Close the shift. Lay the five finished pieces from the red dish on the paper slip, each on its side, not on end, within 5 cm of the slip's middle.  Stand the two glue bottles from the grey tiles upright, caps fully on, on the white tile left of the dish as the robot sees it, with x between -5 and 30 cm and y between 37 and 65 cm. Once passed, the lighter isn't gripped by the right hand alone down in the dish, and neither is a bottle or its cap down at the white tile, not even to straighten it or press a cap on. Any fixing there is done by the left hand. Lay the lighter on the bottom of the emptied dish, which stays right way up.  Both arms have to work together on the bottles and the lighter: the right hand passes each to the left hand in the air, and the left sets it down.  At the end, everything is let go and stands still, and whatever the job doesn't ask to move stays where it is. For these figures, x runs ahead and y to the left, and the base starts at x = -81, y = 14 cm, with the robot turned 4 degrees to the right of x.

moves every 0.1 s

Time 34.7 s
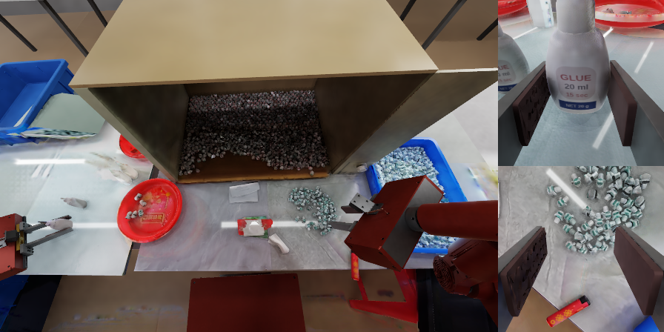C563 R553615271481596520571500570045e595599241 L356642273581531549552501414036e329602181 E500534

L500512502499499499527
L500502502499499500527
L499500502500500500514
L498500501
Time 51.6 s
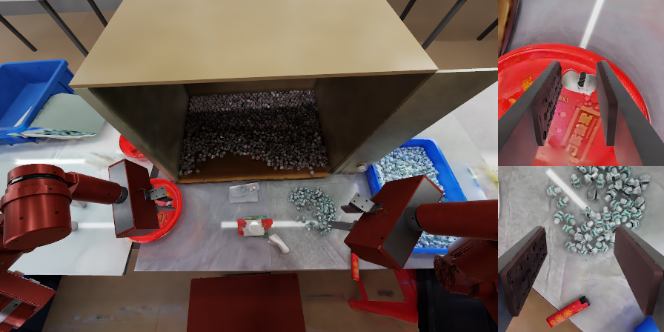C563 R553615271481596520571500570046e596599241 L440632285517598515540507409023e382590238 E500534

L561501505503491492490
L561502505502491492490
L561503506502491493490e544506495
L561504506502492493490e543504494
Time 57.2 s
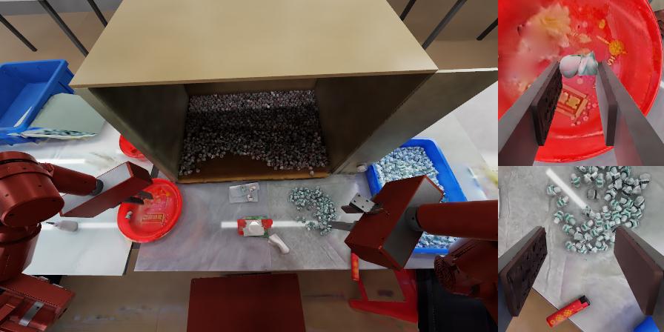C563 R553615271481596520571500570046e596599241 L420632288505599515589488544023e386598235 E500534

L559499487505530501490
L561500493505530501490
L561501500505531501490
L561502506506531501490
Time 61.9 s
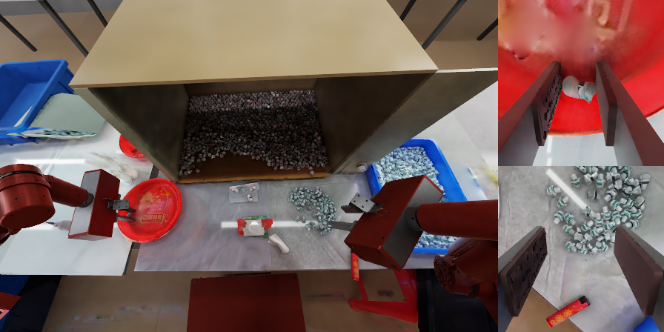C563 R553615271481596520571500570046e596599241 L400646279500600500519500402023e360591231 E500534

L500500500500500500478
hold
L501483500502497499490
L501466500504494498490
L524468503507488495490
L547476505510483493490
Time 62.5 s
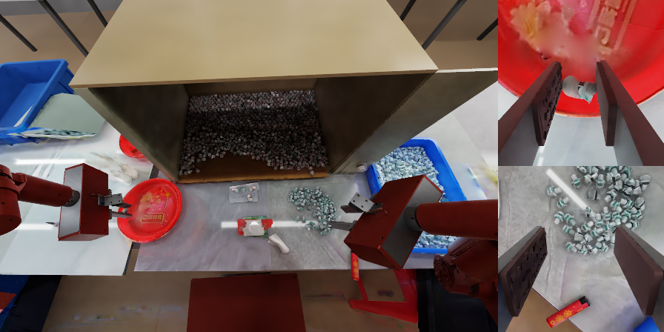C563 R552615271481596520571500570046e595599241 L406634281504600509535507406023e362589232 E500534

L559487505510484492490
L563495505509484491490
L564499504509484491490
L564500504509484490490
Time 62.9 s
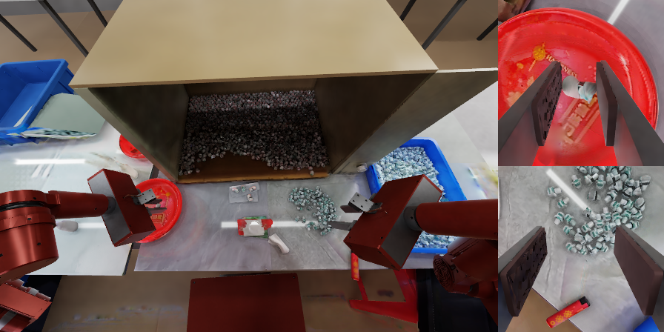C563 R552615271481596520571500570046e595599241 L433632284512596526559514420023e378596234 E500534

L564501505509484489490
L564502506508484488490e549523488
L563504506507485488490e550524484
L564505505507485487490
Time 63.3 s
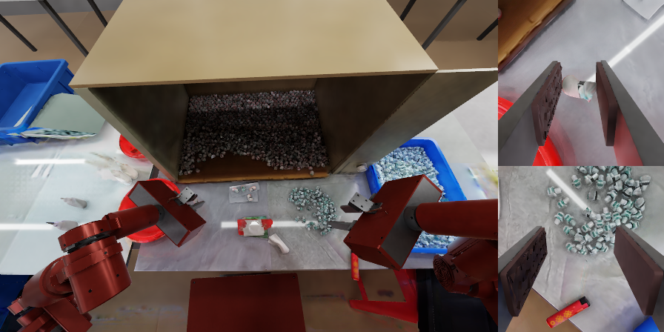C563 R552615271481596520571500570046e595599241 L461634288520588542579511440023e398605230 E500534

L563505505507485486490
L562506505507486486490
L546512505505490490490
L531517505503494493490
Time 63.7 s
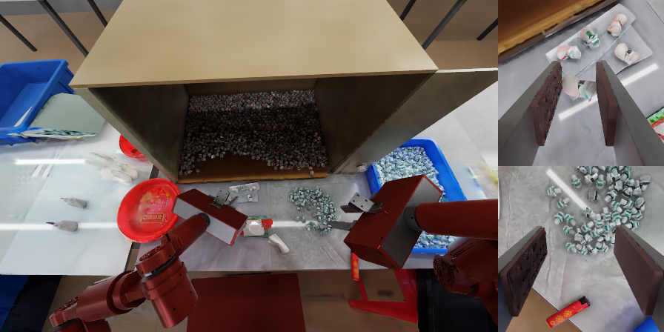C563 R552615271481596520571500570046e595599241 L484638292526580555590501456023e412610224 E500534

L516521506501497497490
L506524505
L502513503500500500514e503506492
L501503501500500500509e504504494
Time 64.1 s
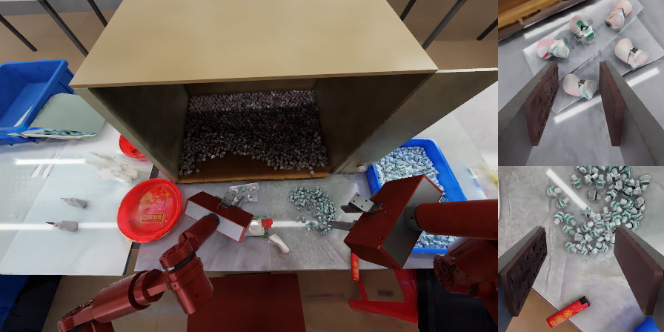C563 R552615271481596520571500570046e595599241 L486646293526579555590500457031e414613221 E500534

hold
hold
hold
hold
R503503495501488496500 L498485495
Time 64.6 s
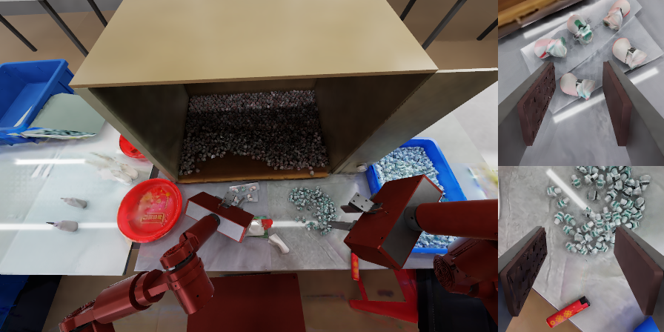C563 R553616271481596519568499573046e596599241 L486644293526579555590500457032e414612221 E500534

R507508489502476493500 L496471491500501500500
R510510486502470492500 L502466486497515504514
R512511485502467491500 L508466480494527508514
R512512485502466491500 L511470481494531506500
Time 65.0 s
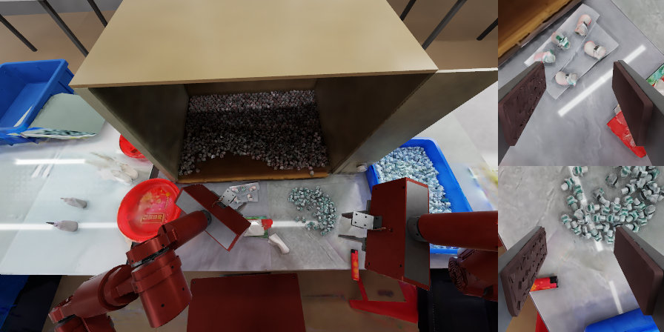C563 R557620265485598515526489596046e603599240 L489631286534584542575503434046e414604228 E500534

R511512485501465491500 L512476482495533504500
R511512484500465492500 L512478483496534502500
R511511484500466493500 L513478483497534500500e487465524
R511511485500466493500 L513477482498533497500e485466521
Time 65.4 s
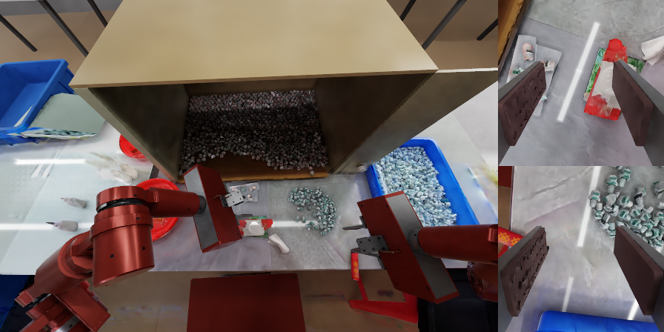C563 R562625258491599510471488595046e610599238 L495621278548587515530500405046e411591237 E500534

R511512485500465493500 L511478483499533495500
R512512485499465494500 L511481485500528494500
R512512484498465495500 L509483487501523494500
R511511484498465495500 L505491493500512496500e493485507
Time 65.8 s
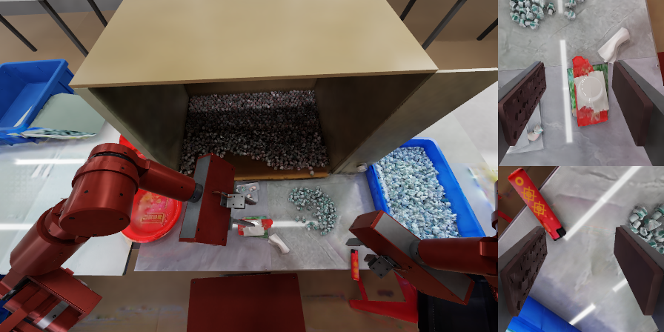C563 R567630252496600504424494565046e617599235 L499614273557582495491500400046e409583241 E500534

R511511485498466495500 L501498499e490489506
R510511486497469496500 L499500501
R509509488497472497500e504506493
R505505494499485499500e500506495
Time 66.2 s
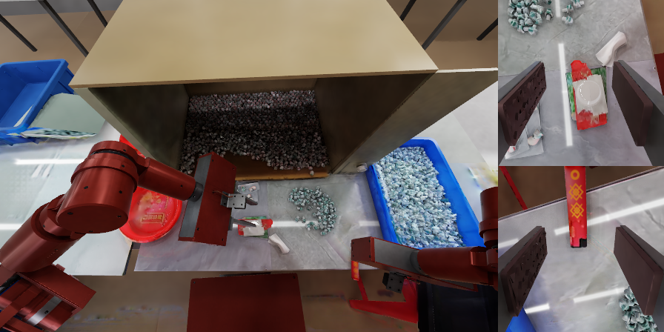C563 R572634247501600500403501526046e620599233 L499614273557582494490500400046e407581242 E500534

R501501498
hold
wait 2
R501510502
R501519504
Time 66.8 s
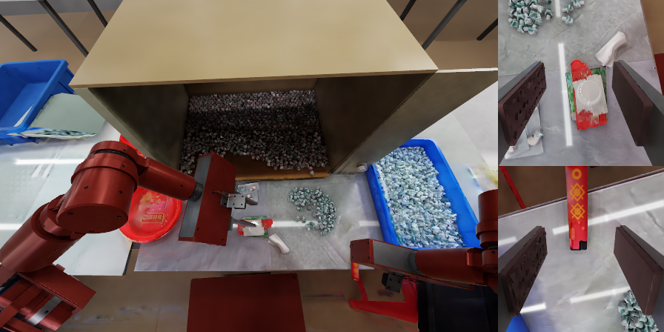C563 R572637247500600501403500524046e621601231 L499614273557582494490500400046e407581242 E500534

R502521503500499500500
R502521503
R501518501e497514489
R500515500e494515490
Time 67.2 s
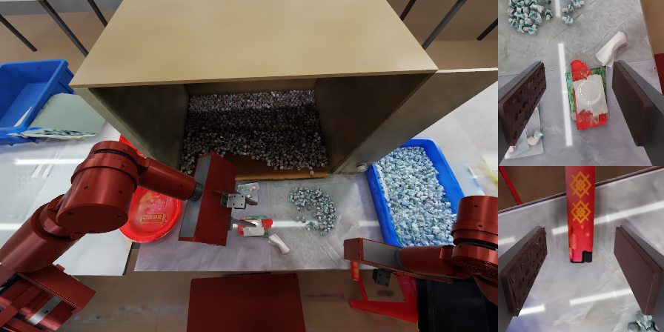C563 R573646248501600501403500524046e623605226 L499614273557582494490500400046e407581242 E500534

R499509500499500500460
R500502499499500500460
R500500499500500500471
R500500500500500500483
